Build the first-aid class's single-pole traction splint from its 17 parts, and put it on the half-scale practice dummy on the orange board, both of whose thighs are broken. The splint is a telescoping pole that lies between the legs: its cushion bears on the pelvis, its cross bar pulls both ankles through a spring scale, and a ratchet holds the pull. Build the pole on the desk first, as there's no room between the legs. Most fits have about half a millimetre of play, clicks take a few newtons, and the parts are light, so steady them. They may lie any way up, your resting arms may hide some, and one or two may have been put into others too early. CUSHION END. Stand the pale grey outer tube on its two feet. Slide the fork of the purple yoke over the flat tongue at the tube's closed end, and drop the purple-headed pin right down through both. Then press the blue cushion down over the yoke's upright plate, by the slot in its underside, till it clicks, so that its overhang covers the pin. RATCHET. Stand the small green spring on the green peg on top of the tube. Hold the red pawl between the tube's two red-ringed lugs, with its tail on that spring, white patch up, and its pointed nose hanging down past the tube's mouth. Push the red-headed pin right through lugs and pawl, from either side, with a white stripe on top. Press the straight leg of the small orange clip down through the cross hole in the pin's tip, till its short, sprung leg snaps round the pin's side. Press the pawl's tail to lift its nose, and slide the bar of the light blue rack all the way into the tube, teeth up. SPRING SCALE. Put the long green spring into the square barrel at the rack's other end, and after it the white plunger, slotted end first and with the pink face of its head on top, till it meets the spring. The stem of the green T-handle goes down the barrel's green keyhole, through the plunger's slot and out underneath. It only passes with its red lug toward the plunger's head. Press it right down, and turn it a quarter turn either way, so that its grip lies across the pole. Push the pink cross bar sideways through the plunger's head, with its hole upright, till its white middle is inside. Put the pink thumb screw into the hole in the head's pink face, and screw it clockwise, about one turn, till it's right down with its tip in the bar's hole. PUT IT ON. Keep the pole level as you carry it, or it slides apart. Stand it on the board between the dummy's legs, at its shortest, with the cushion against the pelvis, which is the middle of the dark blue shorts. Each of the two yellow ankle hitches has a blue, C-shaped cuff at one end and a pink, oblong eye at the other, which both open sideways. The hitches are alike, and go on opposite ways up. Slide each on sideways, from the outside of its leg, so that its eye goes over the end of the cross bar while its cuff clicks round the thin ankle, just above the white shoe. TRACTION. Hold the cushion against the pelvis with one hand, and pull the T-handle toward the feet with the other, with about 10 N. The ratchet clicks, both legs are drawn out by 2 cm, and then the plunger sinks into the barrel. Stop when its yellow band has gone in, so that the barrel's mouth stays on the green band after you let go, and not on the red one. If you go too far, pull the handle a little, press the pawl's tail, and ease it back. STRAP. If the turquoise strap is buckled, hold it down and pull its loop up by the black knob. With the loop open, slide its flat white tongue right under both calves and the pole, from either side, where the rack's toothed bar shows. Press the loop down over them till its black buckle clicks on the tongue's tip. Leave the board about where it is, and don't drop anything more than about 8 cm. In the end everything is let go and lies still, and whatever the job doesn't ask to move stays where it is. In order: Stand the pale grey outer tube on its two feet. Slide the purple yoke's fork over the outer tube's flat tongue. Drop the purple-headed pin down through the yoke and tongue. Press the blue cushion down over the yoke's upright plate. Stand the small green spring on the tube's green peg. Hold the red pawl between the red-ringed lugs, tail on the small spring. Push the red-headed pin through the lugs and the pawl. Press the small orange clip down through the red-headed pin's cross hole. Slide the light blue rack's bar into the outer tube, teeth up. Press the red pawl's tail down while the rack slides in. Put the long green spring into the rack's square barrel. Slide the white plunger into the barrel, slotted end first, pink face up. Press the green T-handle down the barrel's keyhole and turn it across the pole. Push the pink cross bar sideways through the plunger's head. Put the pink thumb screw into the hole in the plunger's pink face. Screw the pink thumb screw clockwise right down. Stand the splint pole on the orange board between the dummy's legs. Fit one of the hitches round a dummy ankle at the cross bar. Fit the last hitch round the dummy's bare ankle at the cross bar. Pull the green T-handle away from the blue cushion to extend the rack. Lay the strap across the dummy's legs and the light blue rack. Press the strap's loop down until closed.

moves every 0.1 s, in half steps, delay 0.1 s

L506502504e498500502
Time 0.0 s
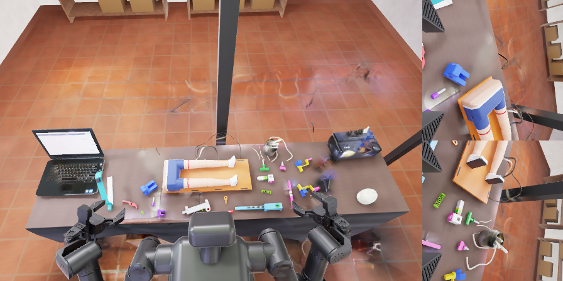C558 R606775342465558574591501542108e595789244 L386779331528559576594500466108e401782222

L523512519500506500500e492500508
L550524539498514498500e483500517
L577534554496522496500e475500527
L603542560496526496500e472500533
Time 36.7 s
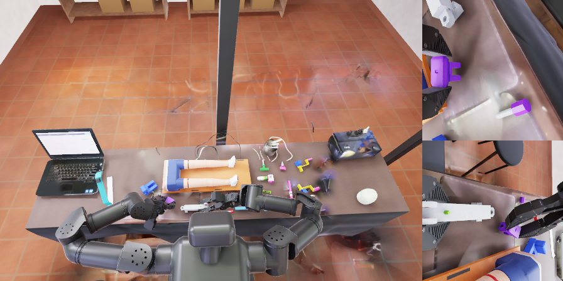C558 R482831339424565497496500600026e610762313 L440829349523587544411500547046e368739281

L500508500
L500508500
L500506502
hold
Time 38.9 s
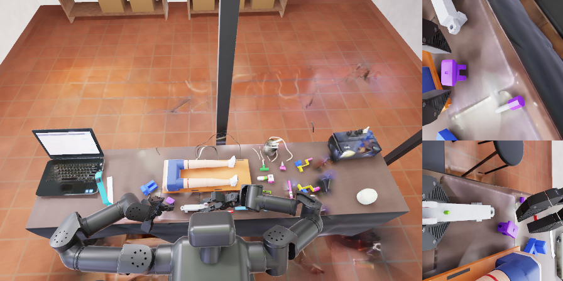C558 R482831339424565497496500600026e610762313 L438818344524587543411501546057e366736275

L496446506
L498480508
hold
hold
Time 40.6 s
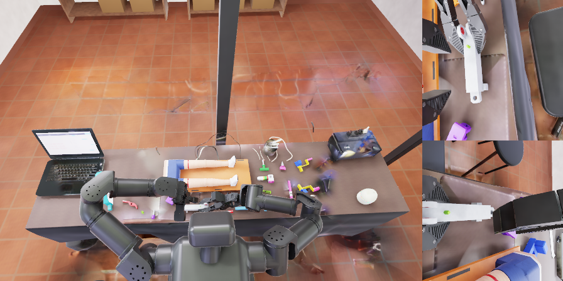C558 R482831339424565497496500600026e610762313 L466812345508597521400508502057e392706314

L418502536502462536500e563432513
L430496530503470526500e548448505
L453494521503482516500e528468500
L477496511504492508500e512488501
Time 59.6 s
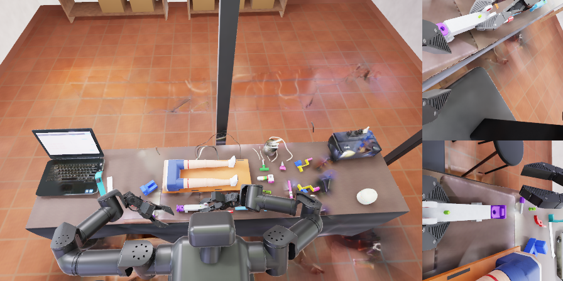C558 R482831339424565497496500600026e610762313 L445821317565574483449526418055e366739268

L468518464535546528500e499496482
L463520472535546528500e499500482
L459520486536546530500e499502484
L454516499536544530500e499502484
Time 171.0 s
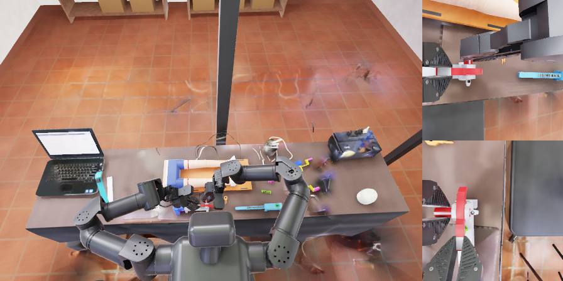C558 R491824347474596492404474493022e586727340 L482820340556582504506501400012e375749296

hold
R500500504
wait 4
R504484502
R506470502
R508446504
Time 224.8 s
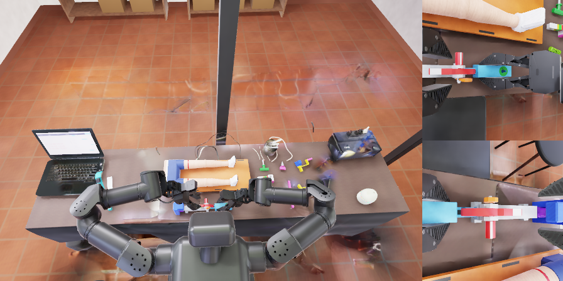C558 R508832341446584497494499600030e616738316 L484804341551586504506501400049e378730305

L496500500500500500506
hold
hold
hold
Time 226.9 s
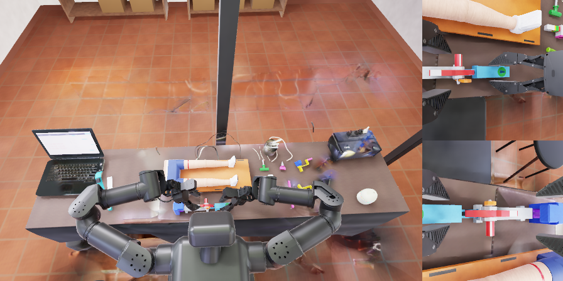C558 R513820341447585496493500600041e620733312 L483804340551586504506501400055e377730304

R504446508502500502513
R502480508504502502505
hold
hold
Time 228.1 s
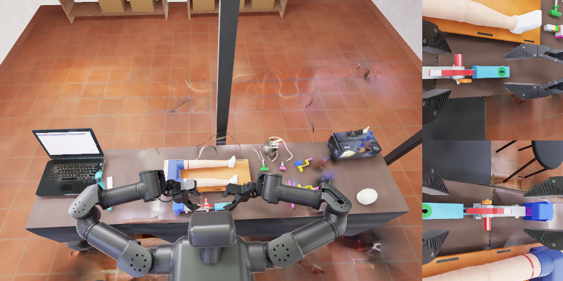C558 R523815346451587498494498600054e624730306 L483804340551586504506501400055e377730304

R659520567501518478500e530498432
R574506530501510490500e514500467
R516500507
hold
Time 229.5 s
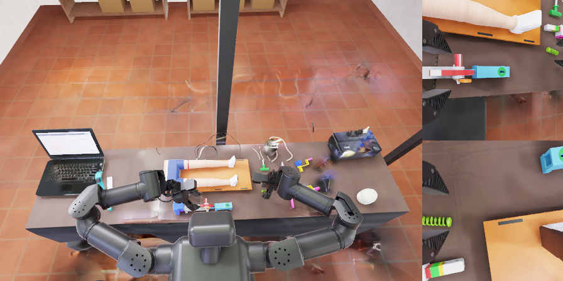C558 R582826363497600502512498599054e628730297 L483804340551586504506501400055e377730304

R540500508499506490500e500498502
R510500505
R500498502
hold
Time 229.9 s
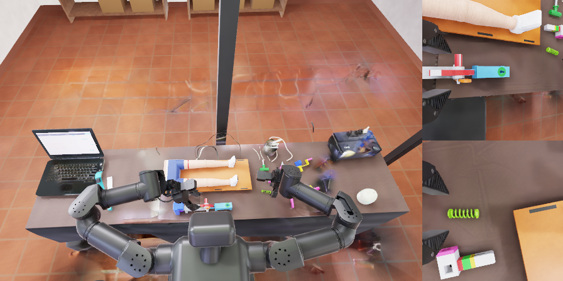C558 R587826364501600501515498599054e628730297 L483804340551586504506501400055e377730304

hold
R502510504502500500475
R502520504502500500475
R502528500498500502480
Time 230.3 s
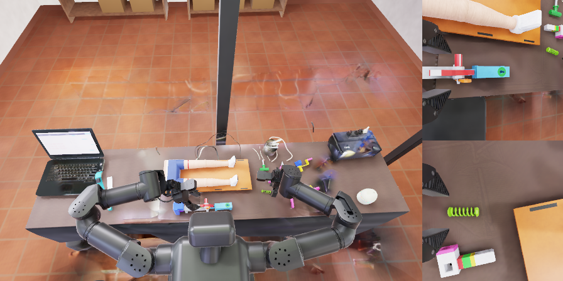C558 R588828365501600503515497599036e628730298 L483804340551586504506501400055e377730304

R500532498498500500492
R502532498
R500532494
R500520496
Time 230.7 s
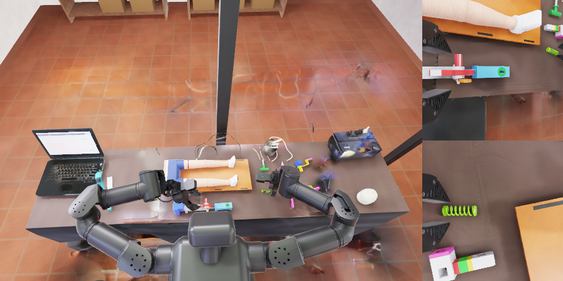C558 R588833366501600503515497599029e627731299 L483804340551586504506501400055e377730304

R500514496
R500512498
R500510498
R500508498
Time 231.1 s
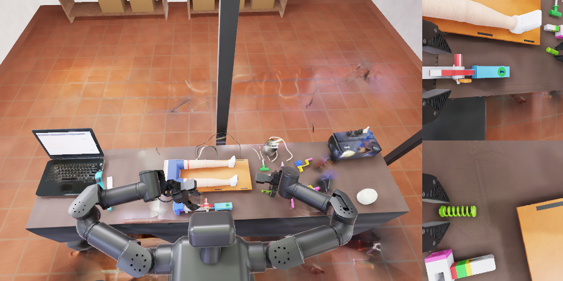C558 R588836365501600502515498599029e627731300 L483804340551586504506501400055e377730304

R500504498500500502485
R500504498498500502485
R502502498498500500488
R500502498500500500495
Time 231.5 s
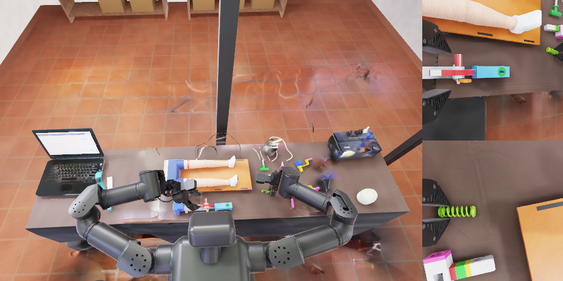C558 R588836365501600502515498599017e627731300 L483804340551586504506501400055e377730304

hold
hold
hold
R500502498500500500491
R500502498500500500491
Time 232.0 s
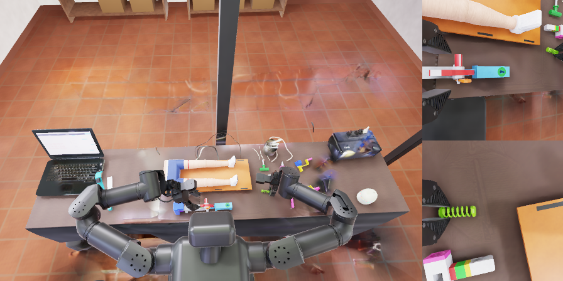C558 R588836365501600502515498599016e627731300 L483804340551586504506501400055e377730304

R500502498498500500492
hold
hold
hold
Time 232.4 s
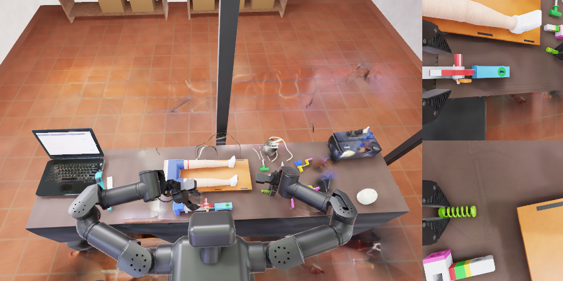C558 R588836365501600502515498599016e627731300 L483804340551586504506501400055e377730304

hold
R500496498
R500492498
R500466492
R501442488
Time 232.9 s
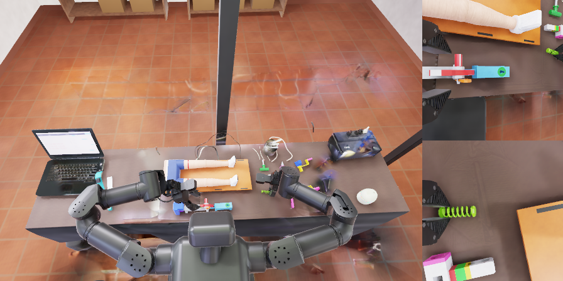C558 R588834363501600500515500599016e628731298 L483804340551586504506501400055e377730304

R499426476
R500422466
R499450480
R498480500
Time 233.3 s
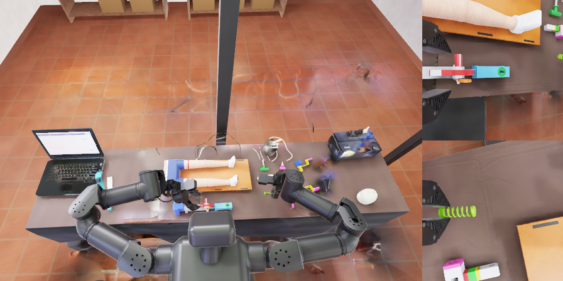C558 R588822357501600500515499599016e630731291 L483804340551586504506501400055e377730304

R500494506
R500496506
R500496506
R500496504
hold
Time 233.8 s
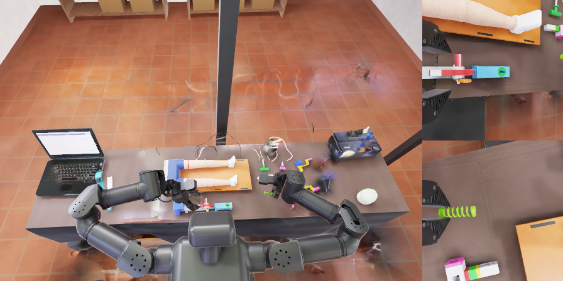C558 R588821358500600501515499599016e631731289 L483804340551586504506501400055e377730304

hold
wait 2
R494502500e498498506
R474508499494496502490e492494528
R446518495486490503490e481488559
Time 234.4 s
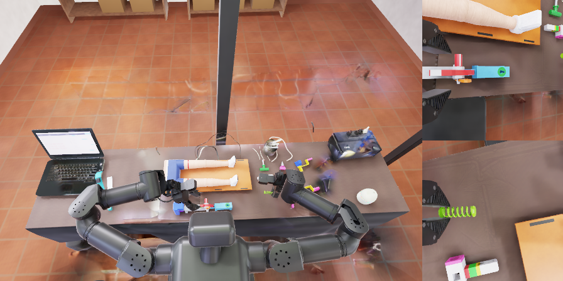C558 R586821358500600500514500599016e629730293 L483804340551586504506501400055e377730304

R426524494482486503490e467482584
R409528487478484503490e455482598
R399530476474484503490e440482607
R394530468472484502490e428484606
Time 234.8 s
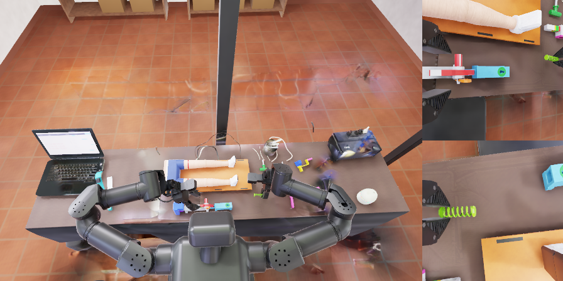C558 R568826355497599485504515599016e621726309 L483804340551586504506501400055e377730304

R398526462474486501490e420488600
R404522459476488499490e419492588
R418518457478488497490e424496572
R438514465484490497490e437498553
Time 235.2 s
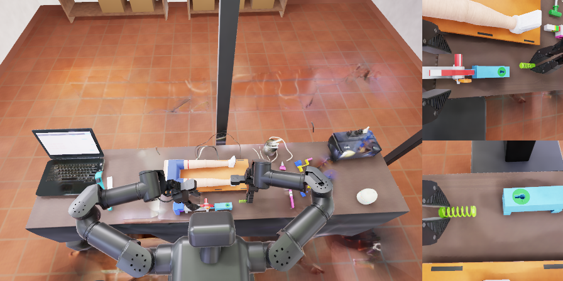C558 R548830346500595468495532594016e608724326 L483804340551586504506501400055e377730304

R463510478490496497490e460500530
R486506491e483502513
R498504496
hold
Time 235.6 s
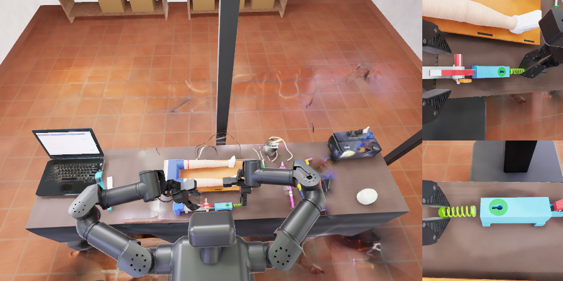C558 R544831344501593464494536593016e601724331 L483804340551586504506501400055e377730304

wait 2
R498502498
R496500498
R494500500
R494500500
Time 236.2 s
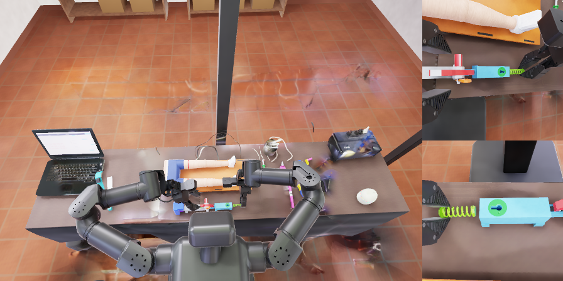C558 R543831343501593464494536593016e601724332 L483804340551586504506501400055e377730304

R494500500
R496500500
R494500500
R494500500
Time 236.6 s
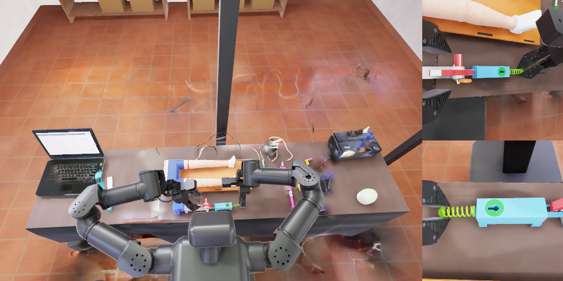C558 R542831343501593464494536593016e600724332 L483804340551586504506501400055e377730304

hold
R498502500
R496502500
R494500500
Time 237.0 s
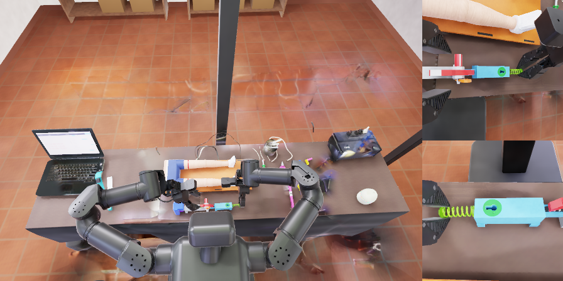C558 R541832343501593463494537593016e600725333 L483804340551586504506501400055e377730304

R494500500
R494500500
R494500500
R494500500
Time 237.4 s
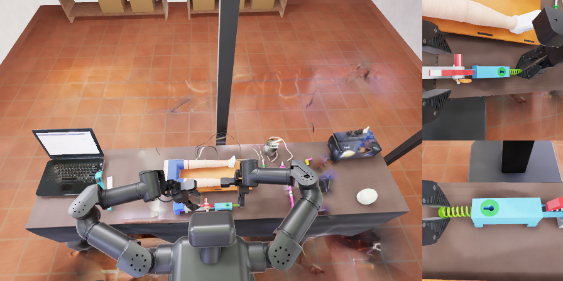C558 R541832343501593463494537593016e599725333 L483804340551586504506501400055e377730304

R494500500
R496500500
hold
hold
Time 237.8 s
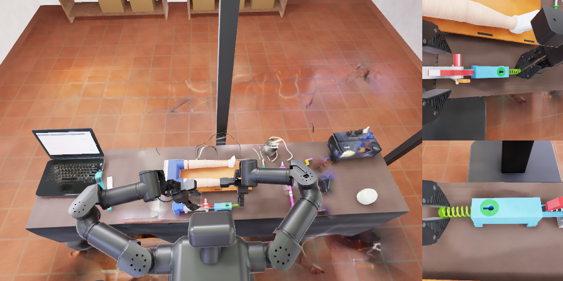C558 R540832343501593463494537593016e598725333 L483804340551586504506501400055e377730304

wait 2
R492500500
R488500499
R488500499
R490500499
R490500499
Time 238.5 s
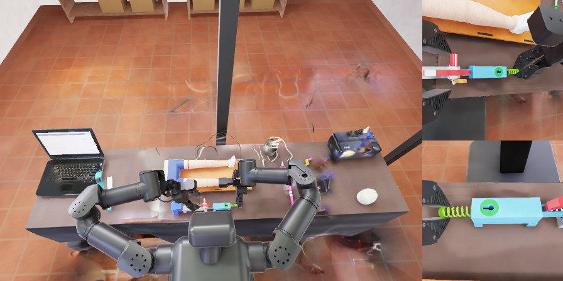C558 R538832343501593463494537593016e597725334 L483804340551586504506501400055e377730304

R490500499
R492500500
R494500500
R494500500
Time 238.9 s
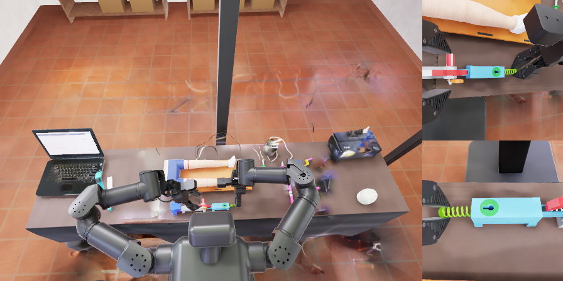C558 R536832343501593463494537593016e596726335 L483804340551586504506501400055e377730304

R494500500
R494500500
R496500500
R496500500
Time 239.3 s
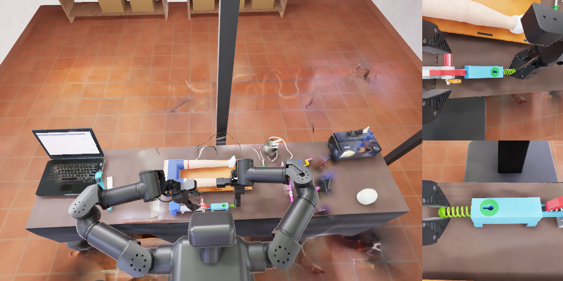C558 R535832343501593463494537593016e595726336 L483804340551586504506501400055e377730304

R494500500
R494500500
R494500500
R496500500
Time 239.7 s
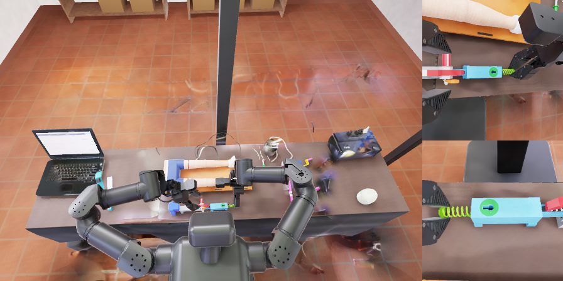C558 R534832343501593463494537593016e594726336 L483804340551586504506501400055e377730304

R496500500
R496500500
R494498500
R496498500
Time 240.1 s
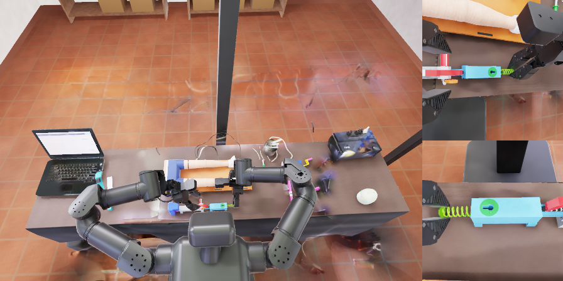C558 R533832342501593463494537593016e593726336 L483804340551586504506501400055e377730304

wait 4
R502500500
R504500500
R506498500
R504498500
